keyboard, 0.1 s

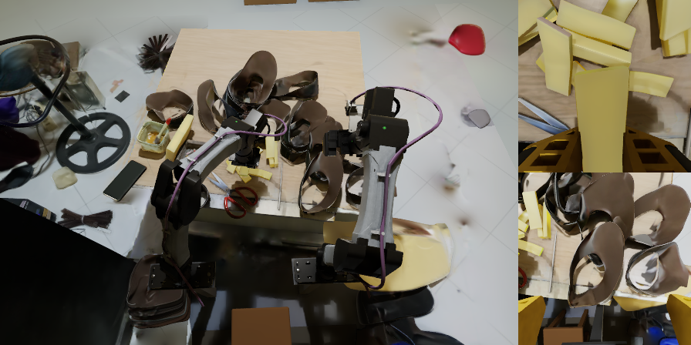R 231 666 429, -2 89 45, 100 2 2, 93. L -61 862 490, 0 99 16, 98 3 -18, 24. Camera 963, -2 88 47, 100 2 0

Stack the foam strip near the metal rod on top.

L> a6 w5 e4 x5
